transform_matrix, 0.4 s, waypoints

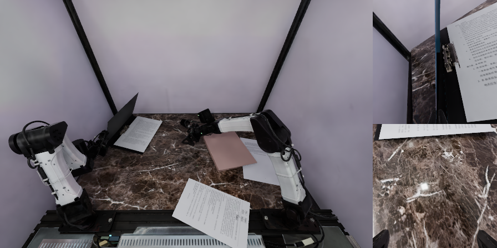R 418 7 73, 24 73 -63, 95 -33 -1, 92. L 399 487 65, 96 -9 -26, -21 -86 -47, 1. Camera -165 3 675, 76 0 -65, 0 -100 -1
right matrix: 0.216 0.945 0.244 0.418 0.597 -0.326 0.734 0.007 0.773 -0.012 -0.634 0.073; gripper: 0.092
left matrix: 0.175 -0.210 0.962 0.399 -0.508 -0.856 -0.095 0.487 0.843 -0.472 -0.256 0.065; gripper: 0.001

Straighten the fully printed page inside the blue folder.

right matrix: 0.215 0.945 0.244 0.418 0.596 -0.325 0.734 0.007 0.773 -0.012 -0.634 0.073
left matrix: 0.172 -0.222 0.960 0.398 -0.502 -0.858 -0.109 0.485 0.847 -0.464 -0.259 0.065; gripper: 0.000
